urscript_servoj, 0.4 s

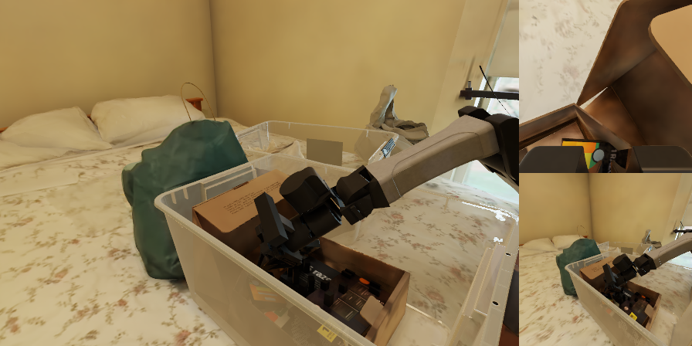R joints 49 141 110 -8 2 -24, 433 459 27, 54 56 -63, 84 -43 34, 10. Camera 107 766 449, 67 -61 -42, -67 -74 0
servoj([0.8518, 2.4676, 1.9285, -0.1431, 0.0346, -0.4188])
rq_move(221)

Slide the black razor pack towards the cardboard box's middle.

servoj([0.8216, 2.5774, 2.0208, -0.0998, -0.0377, -0.5581])
rq_move(255)
